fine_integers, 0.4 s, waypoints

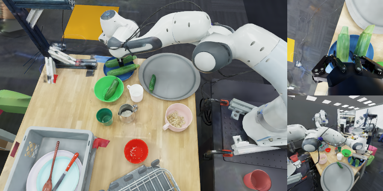R 706 -322 20, -6 -1 -100, -37 93 1, 59. Camera 480 323 909, 6 -45 -89, -99 -14 0
70554,-32246,1998,5864,-30194,5,5912

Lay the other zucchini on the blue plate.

70817,-31996,2092,5762,-30206,40,5867
